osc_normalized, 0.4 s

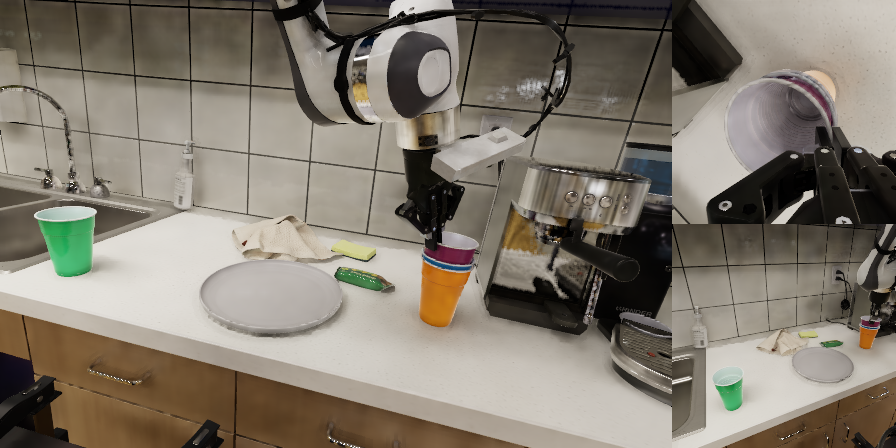R 541 -334 159, 22 -24 -95, -65 69 -32, 6. Camera -22 -263 336, 94 16 -29, 20 -97 10

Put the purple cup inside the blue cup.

[-0.004, 0.000, -0.023, 0.000, 0.000, 0.000, 0.85]
